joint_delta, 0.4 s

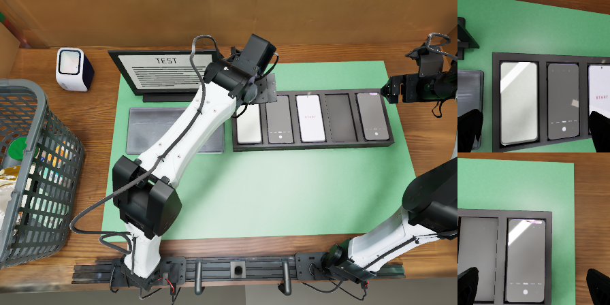R joints -29 114 107 -58 -13 -29, 445 -452 184, 49 -2 -87, 2 -100 4, 94. L joints -34 121 115 -55 -5 -36, 444 -37 186, 46 -21 -86, -3 -98 22, 94. Camera 66 32 791, 33 -1 -94, -3 -100 0

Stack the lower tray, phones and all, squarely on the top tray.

done
